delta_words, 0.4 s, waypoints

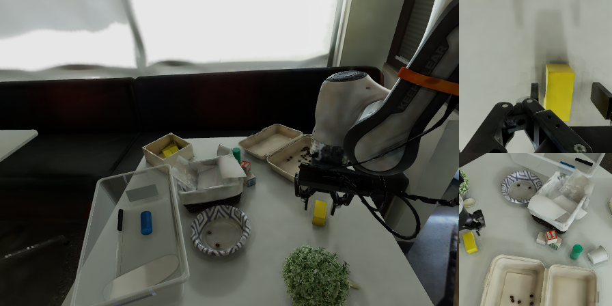R 200 502 443, -1 100 -3, -95 0 32, 57. Camera 544, -4 57 82, 100 7 0

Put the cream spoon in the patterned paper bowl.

R left 44 up 28 near 38 tipnear 18 ccw 23 tipleft 2 close 1
